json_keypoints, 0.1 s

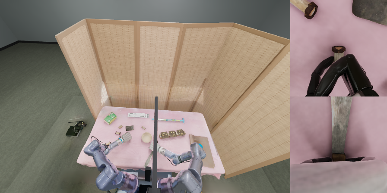R 329 -53 7, 0 0 -100, 38 93 0, 24, tips -8 96 112, -24 119 137, -28 80 91, -40 81 72, -56 80 65. L 413 244 14, 0 0 -100, 55 -83 0, 20, tips 28 95 108, 52 117 129, 42 81 76, 52 80 59, 66 80 48. Camera -103 27 1233, 69 4 -72, 8 -100 2
{"right": {"points": [328.5, -53.1, 127.4, 320.5, -73.4, 7.4, 337.0, -32.9, 7.5], "thumb": [-8.3, 95.8, 111.9], "index": [-23.8, 119.2, 136.6], "middle": [-28.5, 79.5, 90.6], "ring": [-39.8, 81.1, 72.1], "little": [-56.4, 79.7, 65.4]}, "left": {"points": [412.7, 244.9, 134.2, 424.0, 227.9, 14.3, 402.1, 261.1, 14.1], "thumb": [28.2, 95.2, 108.4], "index": [51.6, 116.7, 128.5], "middle": [41.7, 81.3, 76.5], "ring": [51.7, 80.1, 58.7], "little": [65.8, 80.4, 48.1]}}

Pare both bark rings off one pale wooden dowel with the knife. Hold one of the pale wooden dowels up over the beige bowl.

{"right": {"points": [328.6, -53.0, 127.4, 325.3, -62.2, 7.4, 332.8, -43.7, 7.4], "thumb": [-8.4, 95.7, 112.1]}, "left": {"points": [411.7, 243.5, 133.0, 417.5, 235.8, 13.0, 406.5, 252.5, 13.0], "thumb": [28.6, 94.9, 109.1], "index": [51.6, 116.8, 128.6]}}
